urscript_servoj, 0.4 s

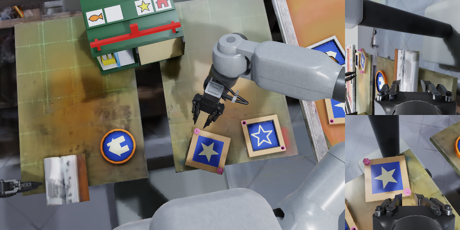R joints 56 45 -102 106 34 14 -69, 332 -122 67, -33 24 -92, 55 84 2, 29. L joints 69 21 16 -91 84 -36 -69, 238 400 47, 0 -80 -60, -5 60 -80, 46. Camera 112 5 1153, 24 -4 -97, -18 -98 0
servoj([0.9734, 0.7783, -1.7789, 1.8435, 0.5862, 0.2376, -1.1968]) # right
rq_move(172) # right
servoj([1.1989, 0.3684, 0.2831, -1.5821, 1.4606, -0.6312, -1.1984]) # left
rq_move(124) # left

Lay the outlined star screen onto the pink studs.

servoj([1.0221, 0.4819, -1.8976, 1.8580, 0.6303, 0.2573, -1.1541]) # right
rq_move(170) # right
servoj([1.2522, 0.6465, 0.4630, -1.8690, 1.0567, -0.6141, -0.8537]) # left
